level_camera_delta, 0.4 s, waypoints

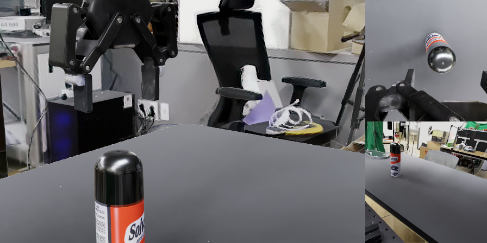R -66 119 572, -1 100 -1, -67 -1 -74, 87. Camera 355, 0 23 97, 100 0 0

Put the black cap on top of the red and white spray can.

R499501500500500500500
